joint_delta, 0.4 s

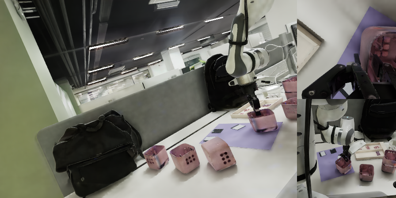R joints -21 21 7 -137 1 156 -62, 478 -112 72, -3 3 -100, -73 69 4, 22. Camera -83 600 399, 95 -30 -7, -31 -88 -36

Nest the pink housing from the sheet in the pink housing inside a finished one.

R500501499503499496500478
